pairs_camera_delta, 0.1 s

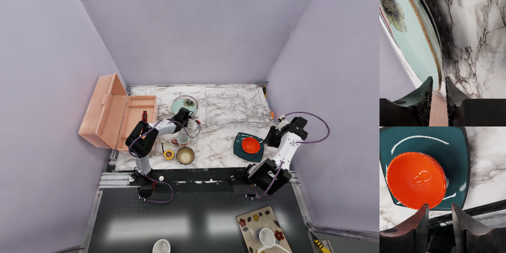R 447 93 868, -2 8 100, 91 42 -2, 28. L -64 -68 1061, 20 -25 95, -19 94 29, 17. Camera 950, 0 -49 -87

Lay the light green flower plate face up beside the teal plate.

R: position x=+0 y=+0 z=+0 grip=+1 | L: position x=+0 y=+3 z=+2 rotation rx=-0.6 ry=-0.4 rz=+0.2 grip=+6
